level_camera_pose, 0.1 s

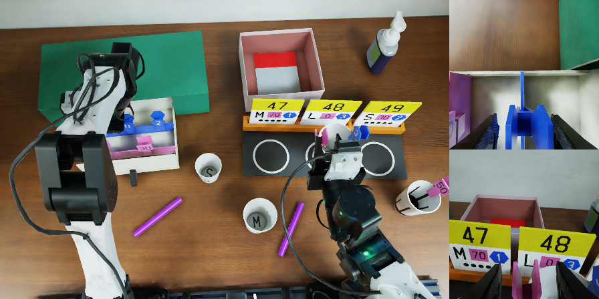R 217 703 284, -4 17 99, 100 -8 5, 37. L -291 817 375, -50 87 -6, -12 0 99, 37. Camera 897, 1 93 36, 100 -1 0
R554676321496517599600492505037 L427704344450587494488500599037

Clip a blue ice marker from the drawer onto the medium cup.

R554676321497517599600492505038
